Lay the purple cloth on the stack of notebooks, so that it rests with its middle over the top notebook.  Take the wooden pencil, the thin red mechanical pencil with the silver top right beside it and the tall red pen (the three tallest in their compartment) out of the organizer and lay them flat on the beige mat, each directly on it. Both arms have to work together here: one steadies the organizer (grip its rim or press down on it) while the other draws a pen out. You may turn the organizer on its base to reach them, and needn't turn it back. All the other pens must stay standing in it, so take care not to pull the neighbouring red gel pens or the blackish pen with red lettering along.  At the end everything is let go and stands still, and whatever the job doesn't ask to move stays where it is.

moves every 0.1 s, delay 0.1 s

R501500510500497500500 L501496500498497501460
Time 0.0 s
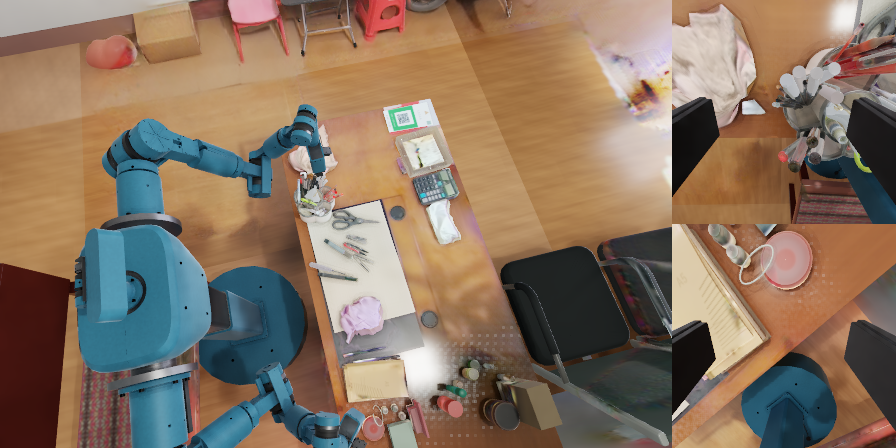C571 R512802193524597502454513412072e461792209 L478795403504600498528497404073e430778396

R502501519499493500500 L501494502497494503460
R503502529498490501500e496502500 L504486502493488506460
R504502538498487501500e496501499 L507480502489482508470
R505502548498483501500 L508485499487479509485
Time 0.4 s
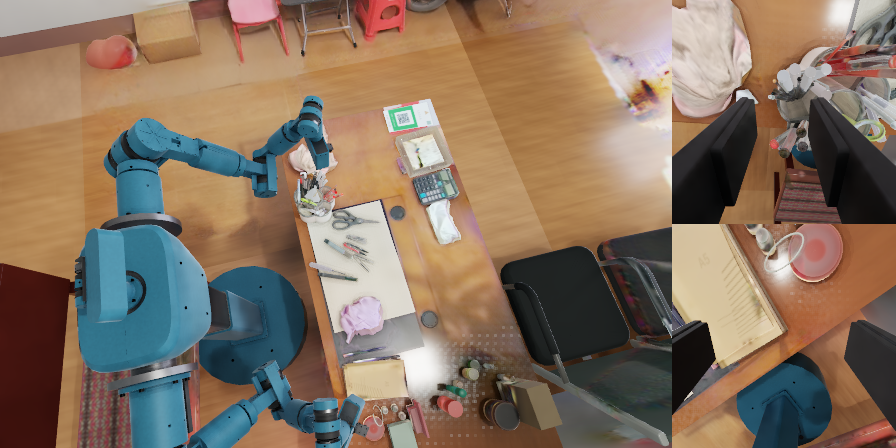C571 R514802204523597503465511407072e459792211 L479790403498599490540491409024e435773394

R506503557497480502500 L507491496486477510494
R506502561497479501500e501494511 L507495495485476510500e511483501
R506502561497479501500e506493506 L507498494485476511500e508485503
R506503559497479502500 L506499495485476512500
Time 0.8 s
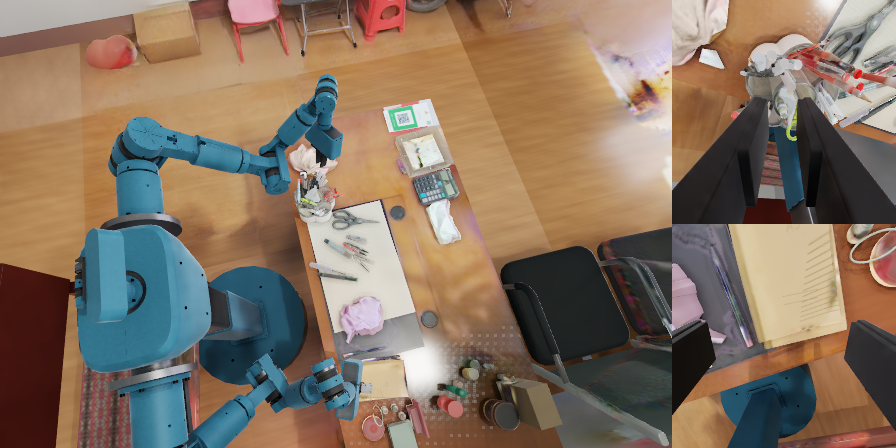C571 R516803228520598505494507400072e459789217 L482786400491594466571482432015e443763392

R506502560497480502500 L506499494484475511500
R506502560497480501500 L506499494485476511500
R506502559497480501500e518483507 L507499494485476511500
R505501550497483501500e522483501 L507499494485476511500
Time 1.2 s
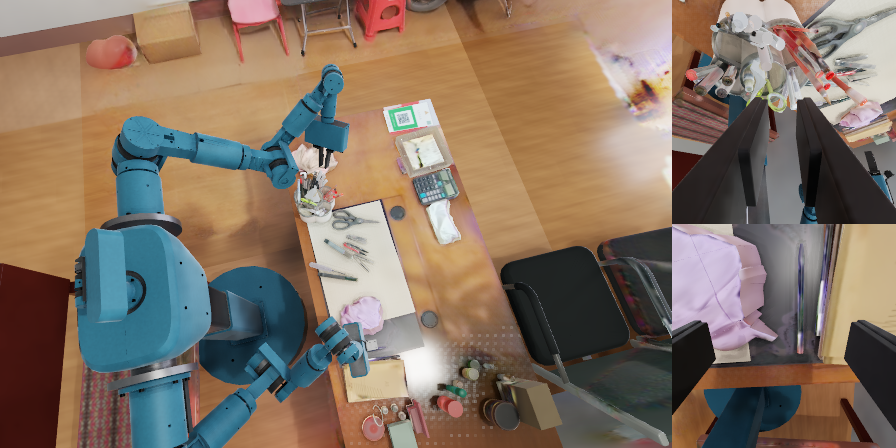C571 R518804255516598507524502403072e462783224 L484785397494581442593483467015e446758392

R505501540497485501500 L506499495485476511500
R504501530499489501500 L505500496487479509500
R502501523499492501500 L505500497489482508500e497504501
R500501512499496500500e514493492 L504501498492487506500e496505502
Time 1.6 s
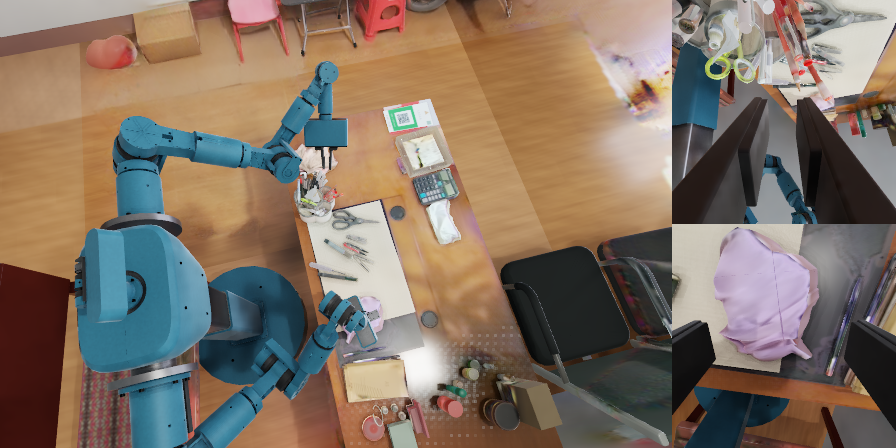C571 R520804271514599506543500410072e468777226 L488783394505567426600494502015e447756391

R499500502e514498485 L502503499494491504500
R500501498 L500502500497495503500
L499502502
L500503502
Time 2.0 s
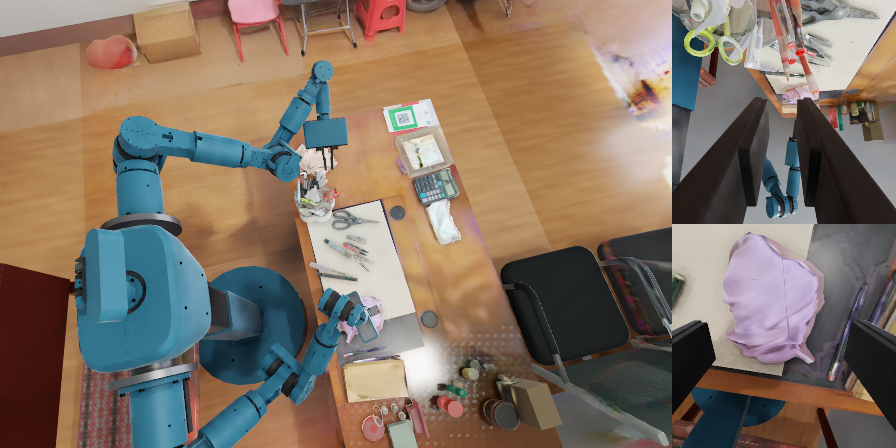C571 R521804273515599506545499411072e472775224 L489783394511562422599498512015e446756390

R499501500 L500503502
L499502502
L499502501
L500502501
R500507501499500502500
R500514502499500504500
R501528504497501507500
R502539506495501510500e514491494
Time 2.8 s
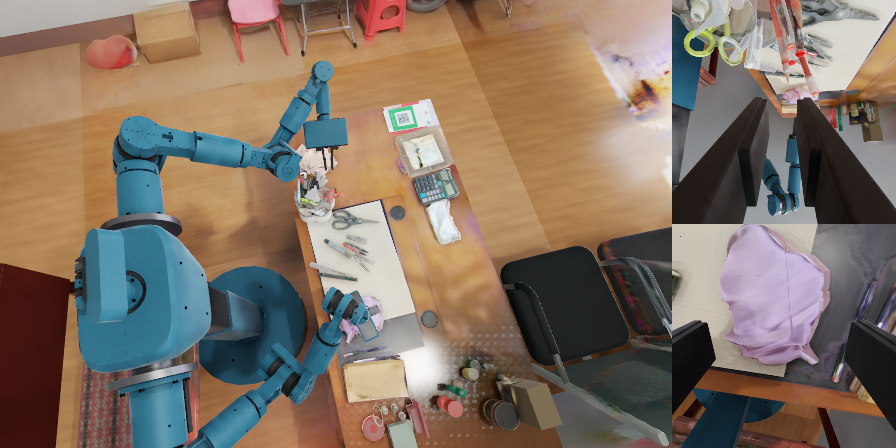C571 R521809274510599504545499411072e473775223 L489783394511562422599499513015e446756390

R501534503496500508500e516491490
R504525499497500504500
R501520500
R500515500
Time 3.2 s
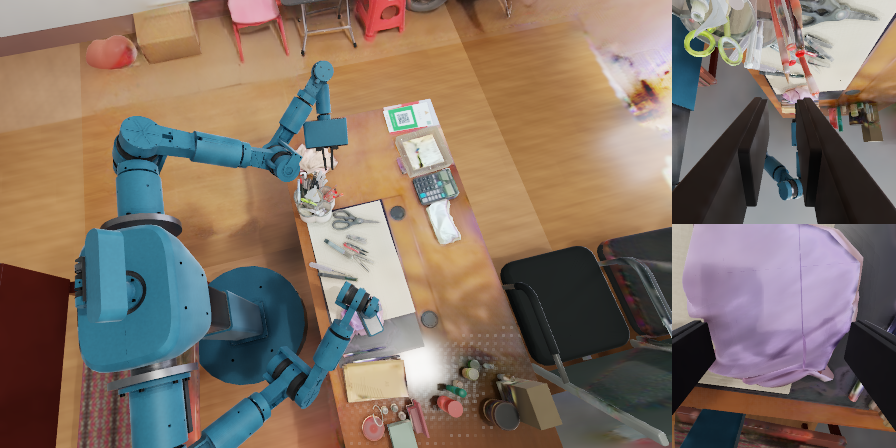C571 R521822276500600500544500410072e477772222 L489783394511562422599499513015e446756390

R500512500e507499490
R499512500e508499488
R501507498
R501502499
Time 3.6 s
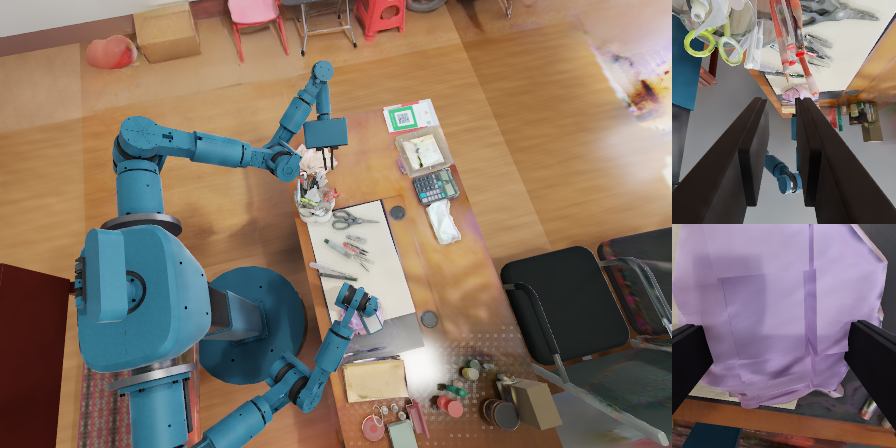C571 R521827277500600501545501411072e478772219 L489783394511562422599499513015e446756390

hold
hold
hold
R499501499500500500460
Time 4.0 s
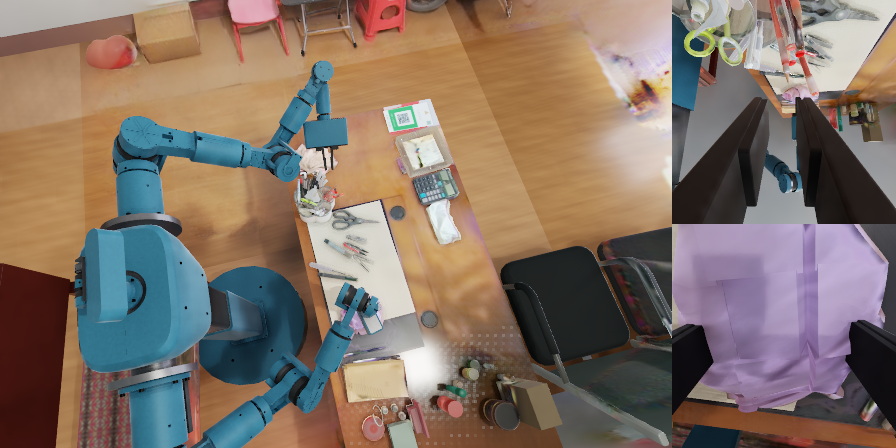C571 R521827277500600501545500411072e478772219 L489783394511562422599499513015e446756390

R499501499500500500460
R500501499499500501467
R500500500499500501482e505496498
R500500500500500500490e504498496
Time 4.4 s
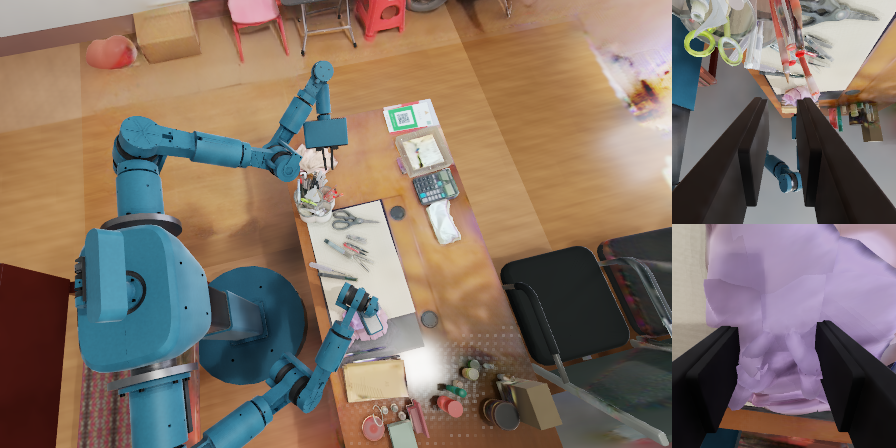C571 R521827277500600500545500411037e478772219 L489783394511562422599499513015e446756390

R501500499500500499490
R500500500500500500490
hold
R500492500500500500508
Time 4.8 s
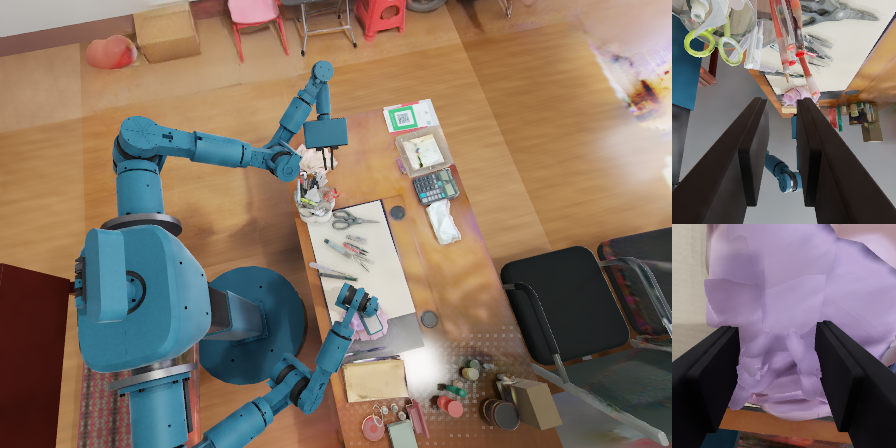C571 R522827277500600500545500411037e479771219 L489783394511562422599499513015e446756390

R500483500
R501468499
R502454498
R503450495e520478496
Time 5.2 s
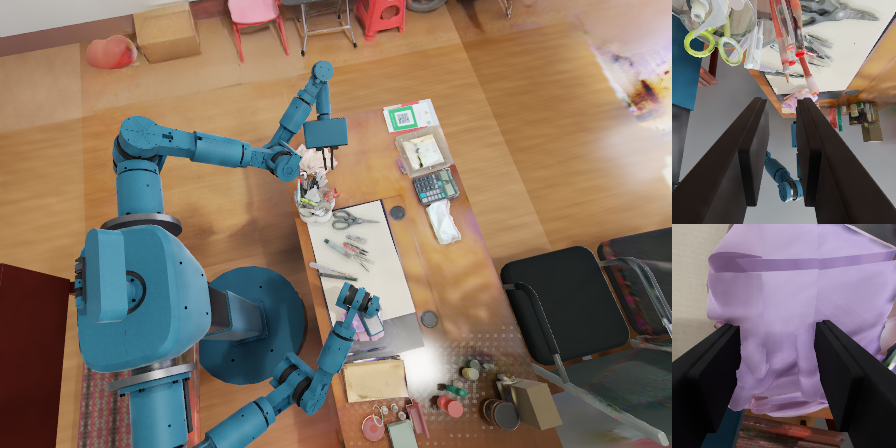C571 R521818275499600499545499411037e482768219 L489783394511562422599499513015e446756390

R503449492501501500500e521477494
R509460472500505499500
R512470457500509499500
R513485447500511500500
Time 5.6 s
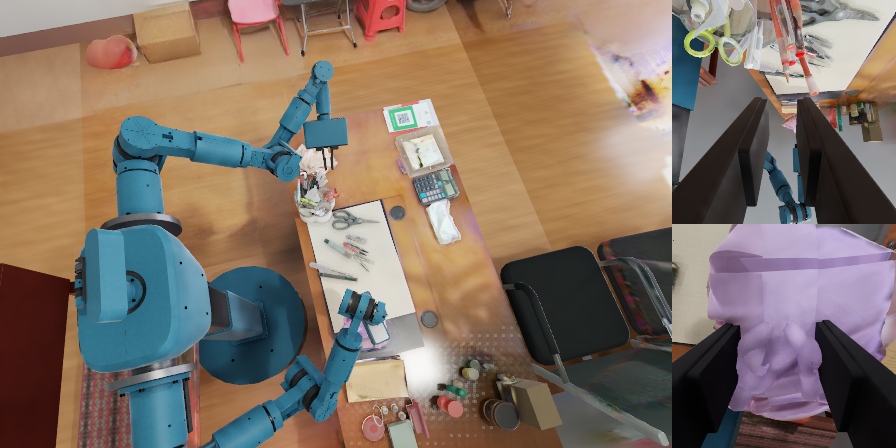C571 R523798267500600499540500408036e489762214 L489783394511562422599499513015e446756390

R514496441501512500500
R513501438500513500500
R513502439500513500500
R511509449500510500500
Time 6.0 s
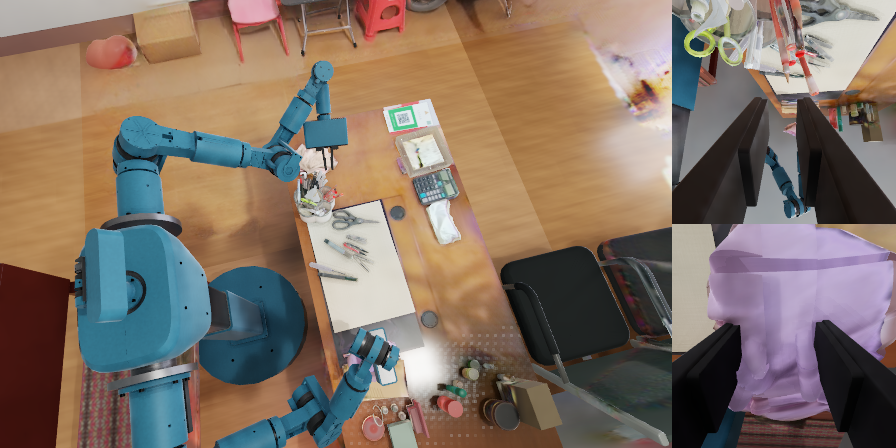C571 R530796242499600500523500403036e492767199 L489783394511562422599499513015e446756390

R509516459500508499500
R505523475500505500500
R502527488500502500500e488515492
R500528495e487515497
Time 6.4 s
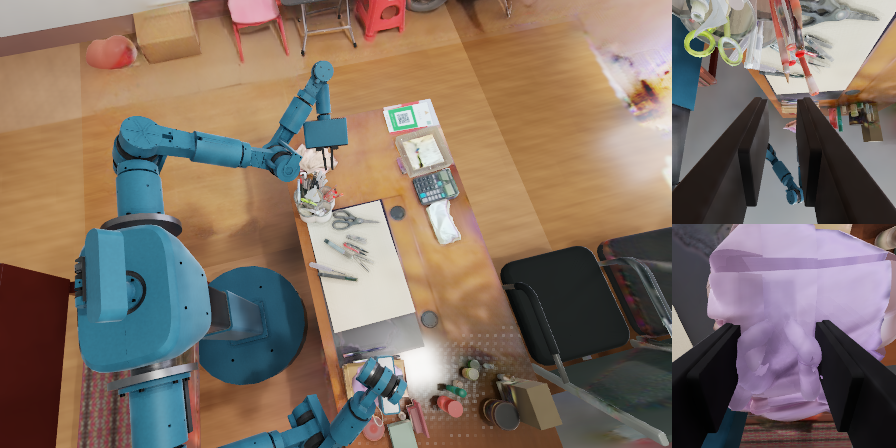C571 R533804227500600500512500401036e490772187 L489783394511562422599499513015e446756390

R499529500
R499524500
R499519499
R500510499
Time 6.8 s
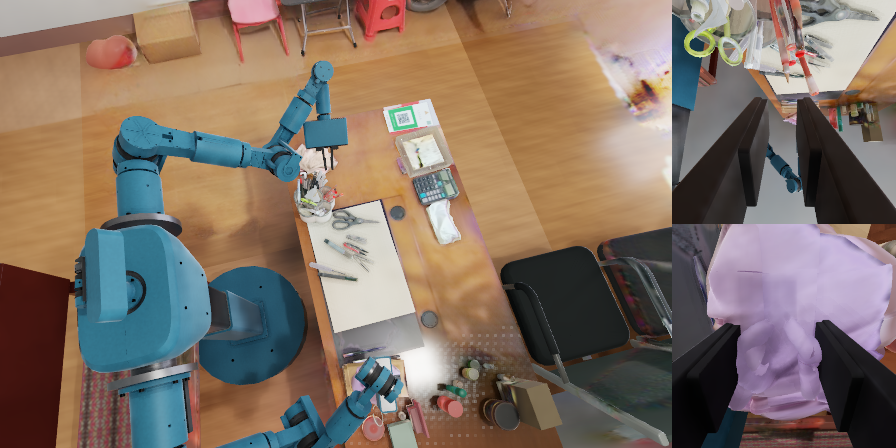C571 R533815227500600501512501401036e485777186 L489783394511562422599499513015e446756390

R499502500
hold
hold
R500500500500500500533
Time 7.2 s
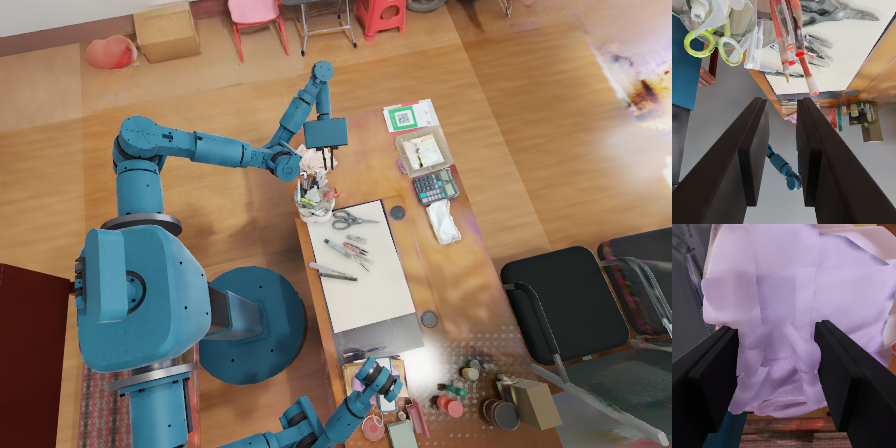C571 R533816227500600500512500401036e484778185 L489783394511562422599499513015e446756390

R500500500500500500533
R500499500500500500520
hold
R500493501
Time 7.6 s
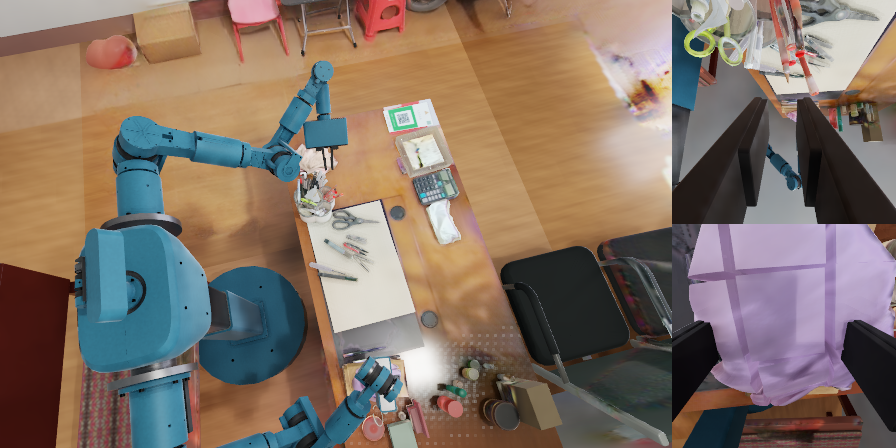C571 R533816227500600500512500401068e485778185 L489783394511562422599499513015e446756390

R500485502
R498469506500502501500
R496455510500504501500 Le496505504
R488465529503516504500 Le495506505
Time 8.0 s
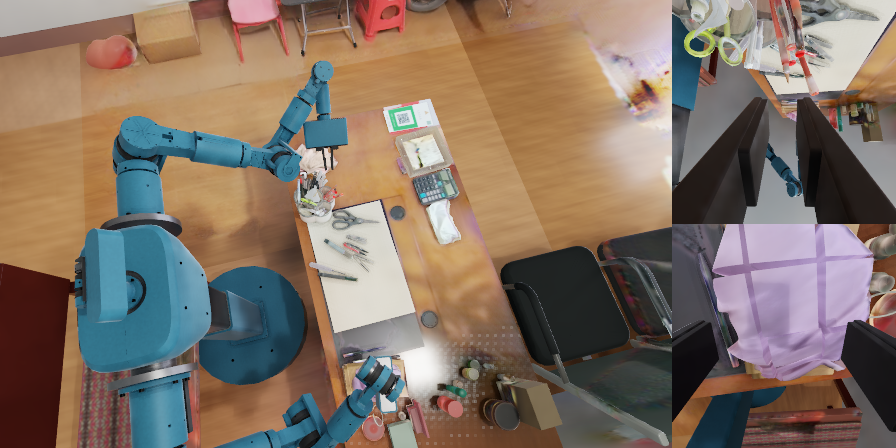C571 R532807227498600499509499400068e487775189 L489783394511561422599499513015e446757391

R479480545505527507500
R474489550505528508500
R473494551506528509500
R473496550506528509460
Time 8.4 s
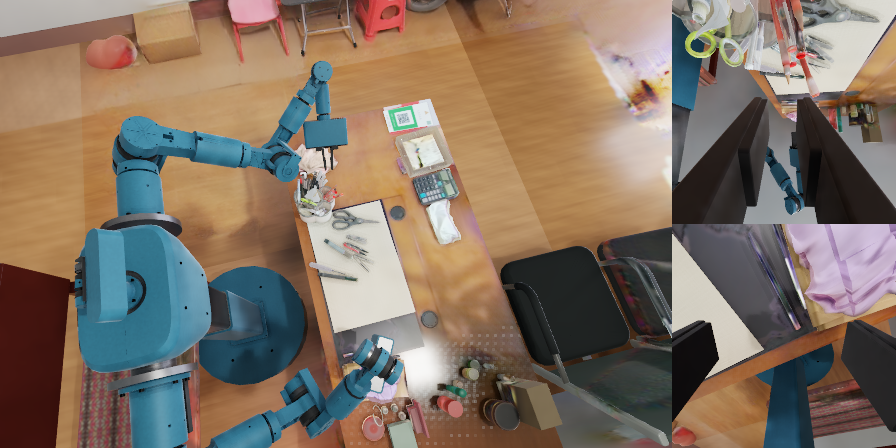C571 R523798246490599508469505405068e485772206 L489783394511562422599499513015e445758391

R472497551506528509460
R471498554507528509460e479506527
R471498556508528509461e477509523
R471500556510526508476 Le496505505
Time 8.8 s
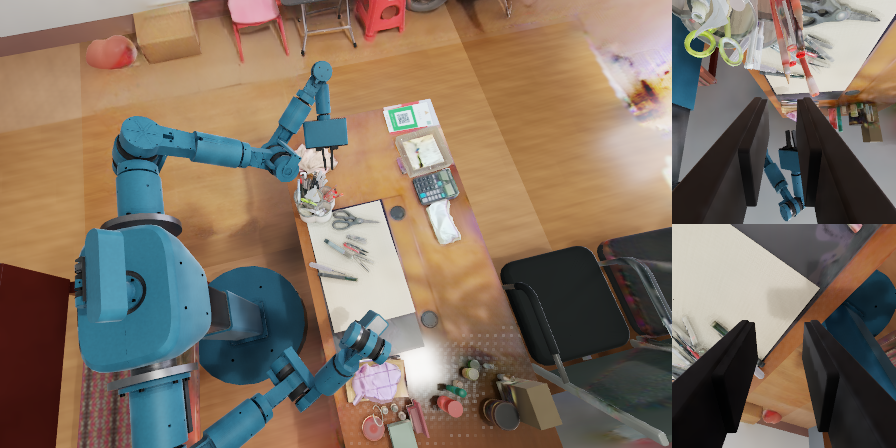C571 R510797268483596524429505430017e476774220 L489783394511562422599499513015e445758392

R470502559512525508491 Le495506505
R469504559513522507500
R471506557513520505500e475521492
R470508557514518505500e473522490
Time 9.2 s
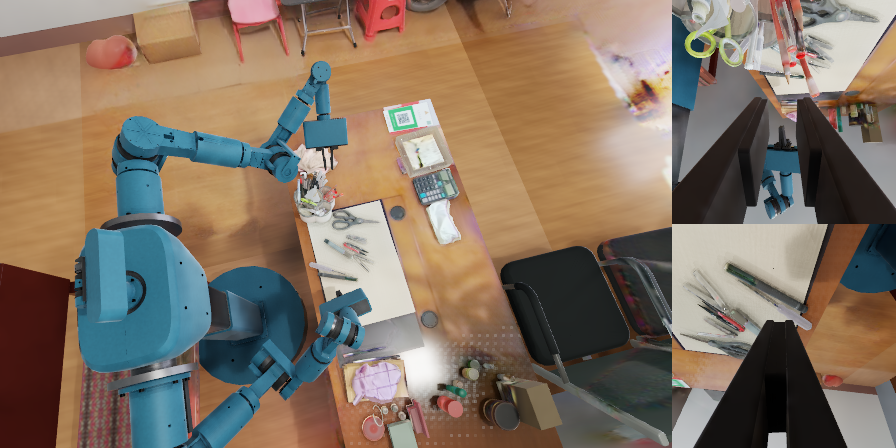C571 R498798294487587548407507463000e463781225 L489784394511562422599499513015e444759393

R472509557515516504500
R471511557515514503500
R470511557516513502500e463520490
R470512556517513502500e463518489 Le495505505
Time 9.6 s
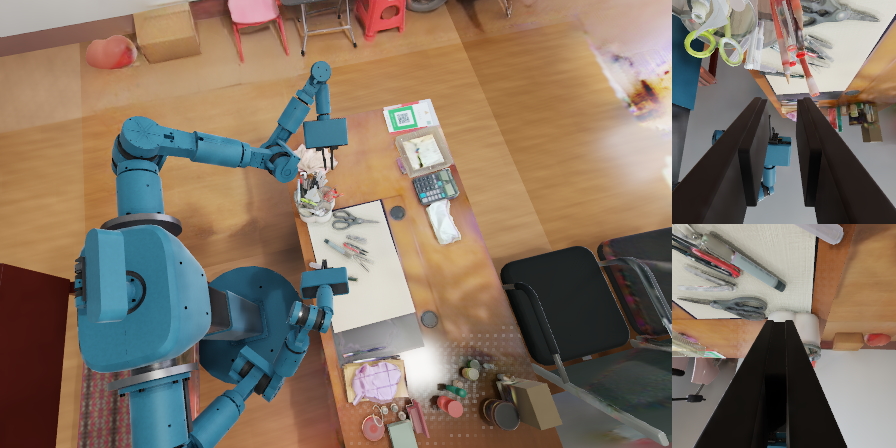C571 R486801320497572570401507489000e448790222 L489783394511562422599499513015e444760393

R471512556516513501500 Le495506506
R471513555515513502500
R470512557517513502500e475506497
R475513551514511501500e488502499 L501506494499498503500
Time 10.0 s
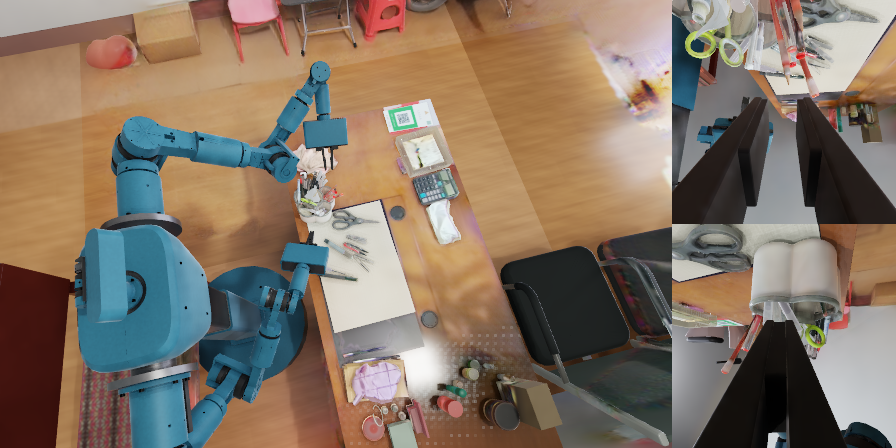C571 R474804346513550586401504513000e433796220 L489784394511562422599499513015e443761393

R478516544510508501500 L502512488499495505500
R489514534507505500500 L503518483499493507500
R497515525502502499500 L504522481498492509500e492517487
R502514518e525490508 L503519483498494508500e491516490
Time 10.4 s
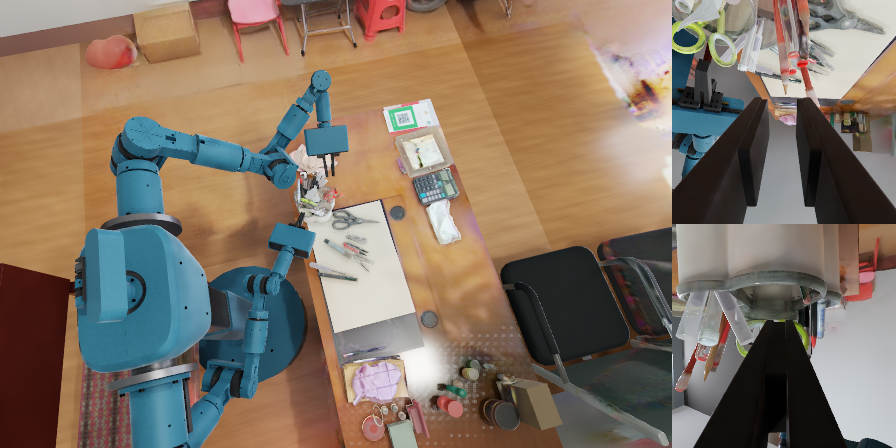C571 R466810363522538590403498524000e431795222 L490789389512562422597508522015e442764389

R504512513 L501515486499495507500
R504506506 L501508492500497503500
L500501497
L500500499
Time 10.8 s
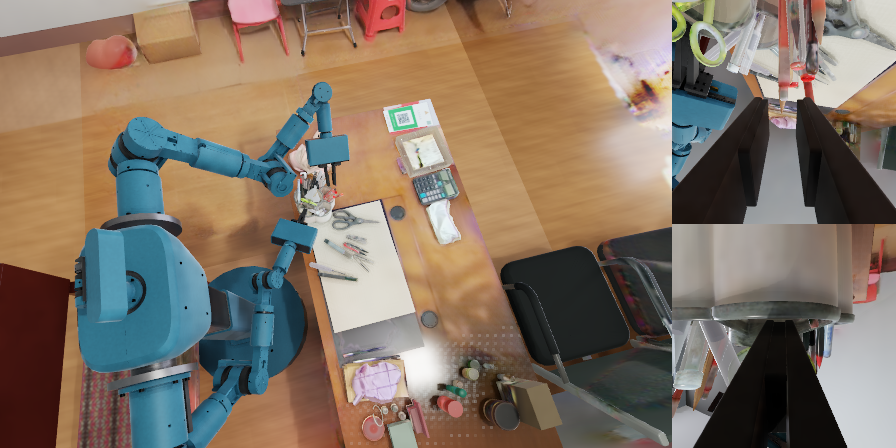C571 R467815368523538589403500525000e438792225 L491794384513561422595516528015e440768385

hold
hold
R500501500
R500503500
R500504500
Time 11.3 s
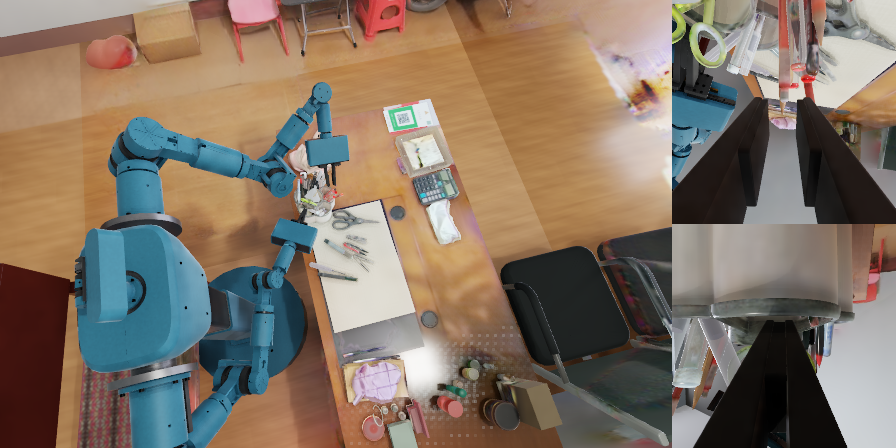C571 R467815368523538590403500525000e438792225 L491795384513561422595516528015e440768385

R500505500e509499497
R500504500e512498497
R501503500
R500502500
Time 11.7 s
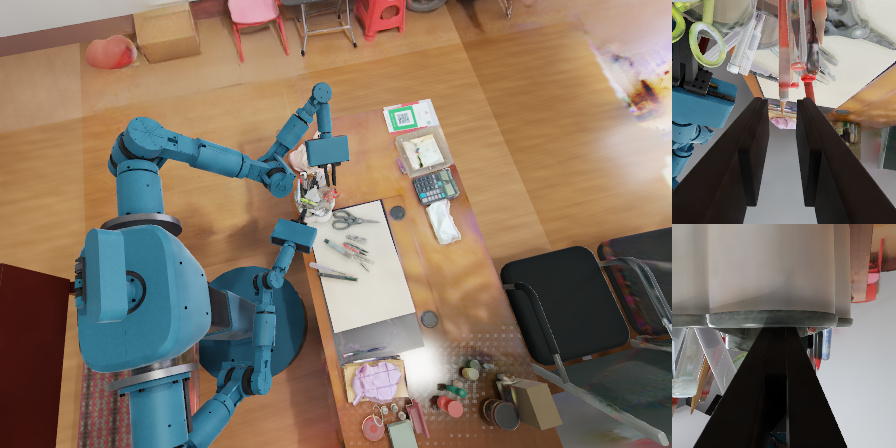C571 R467816368523538590403499525000e440791224 L491795384513561422595516528015e440768385

R500502500
R500503500e508498498
R500502500e511498498
hold
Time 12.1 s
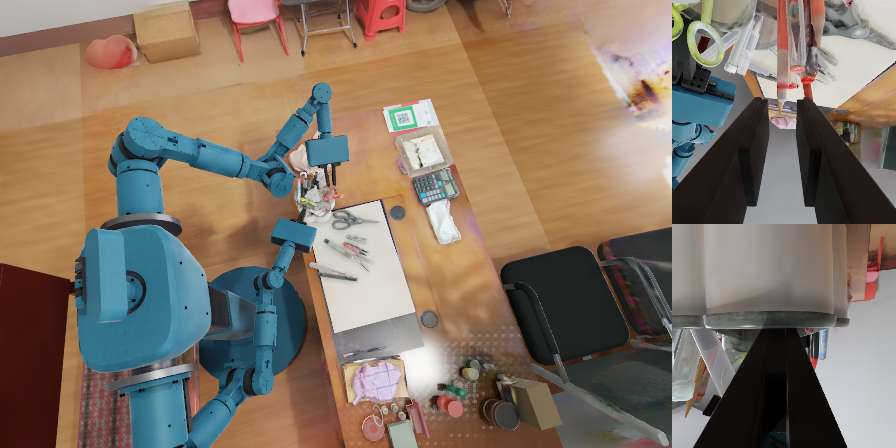C571 R466816368523537590403499525000e442791224 L491795384513561422595516528015e440768385

hold
hold
hold
hold
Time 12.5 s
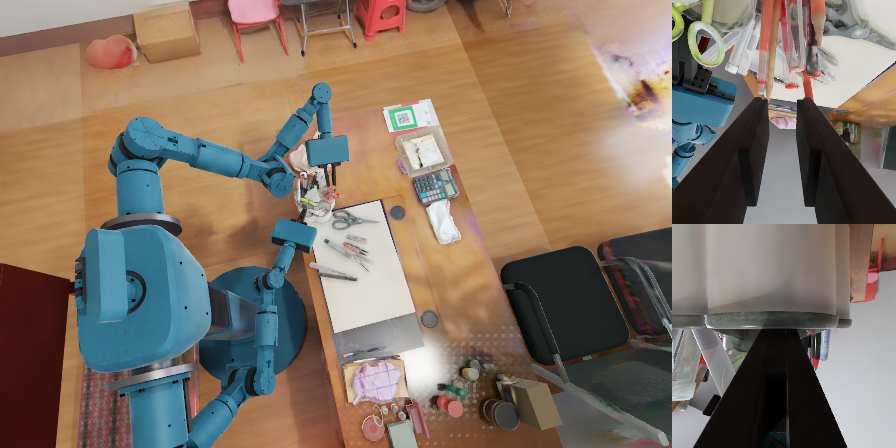C571 R467816368523537590403500524000e443790224 L491795384513561422595516528015e440768385

hold
R500501500
hold
hold
hold
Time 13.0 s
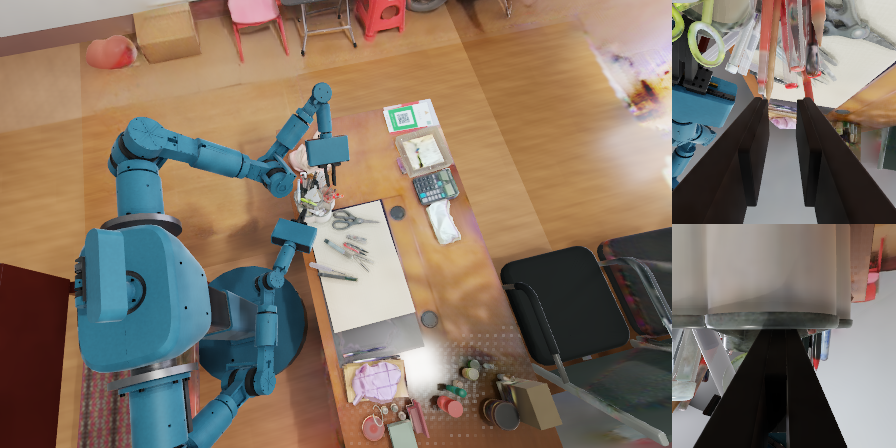C571 R467816368523537590403500524000e443790224 L491795384513561422595516528015e440769384

L498501498501497498500
L496503495502494495500
L494506491503491492500
L492507490505488490500
L491507488505488490500e474530469
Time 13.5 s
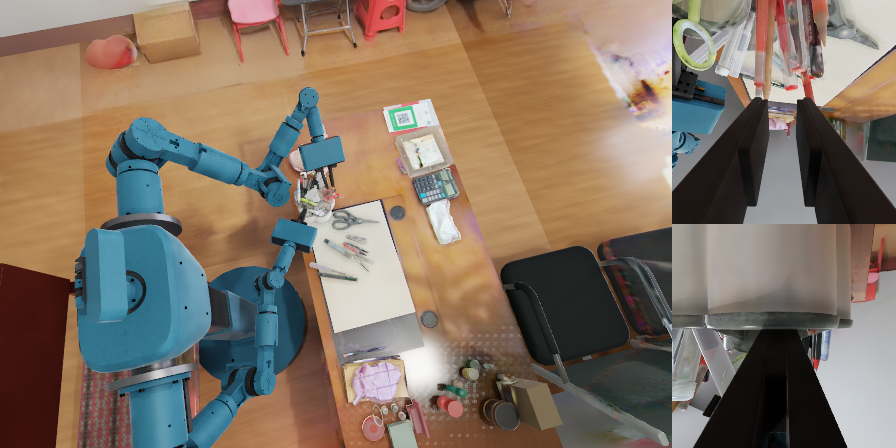C571 R467816368523537590403500524000e443790224 L489796382527563427592505539015e436775376

L490507488505488490500e470530471
L489510490505488490500
L491509488504489490500
L498510488502493495500
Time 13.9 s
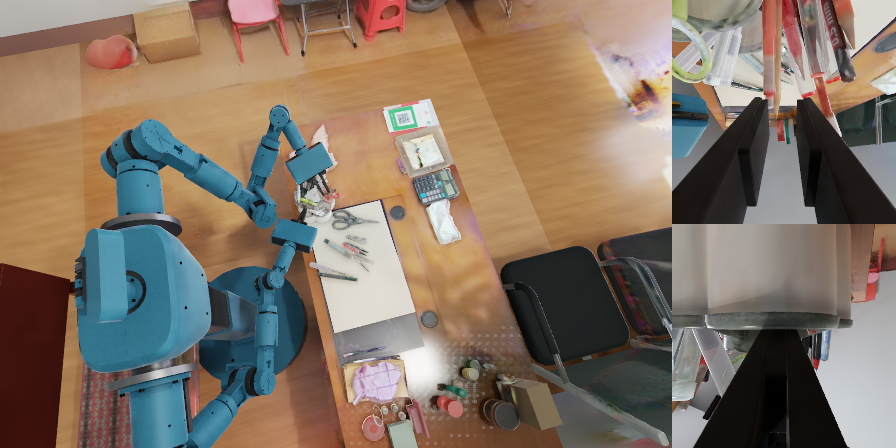C571 R467816368523537590403500524000e443790224 L486799377550562440582487555015e425786362

L504511487501497498500
L506510489e485510496
L506509491e486511502
L502506496
